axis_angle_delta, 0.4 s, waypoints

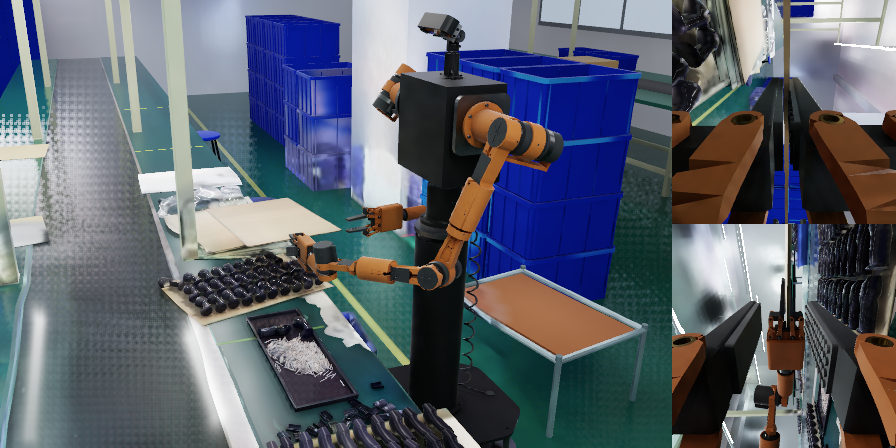R 191 -264 152, 99 17 1, 0 4 -100, 29. L 396 -222 149, 0 -100 -4, 0 -4 100, 3. Camera 940 1679 915, -32 -88 -34, -94 34 0

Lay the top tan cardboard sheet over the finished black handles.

right position: -3.6 -0.5 0.3; rotation: -0.13 0.95 0.27 0.3; gripper: 3.1
left rotation: 0.04 -1.00 -0.05 0.1; gripper: 0.0
